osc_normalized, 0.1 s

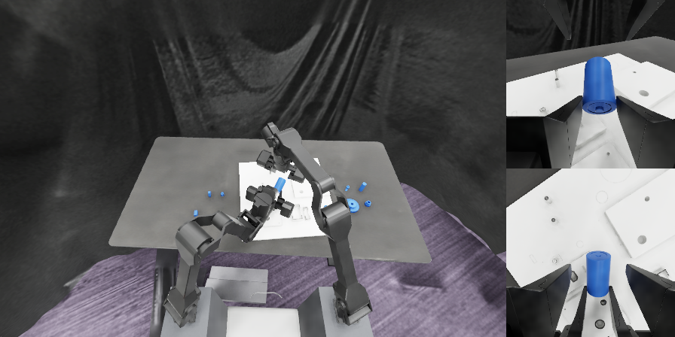R 444 -75 133, 22 -9 -97, -47 -88 -2, 54. L 402 -53 75, 85 -44 -29, -46 -89 -1, 30. Camera -90 22 844, 62 2 -78, 0 -100 -2

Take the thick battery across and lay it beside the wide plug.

[0.000, 0.000, 0.000, 0.000, 0.000, 0.000, -0.25, 0.006, 0.055, 0.004, 0.004, 0.014, 0.019, 0.41]
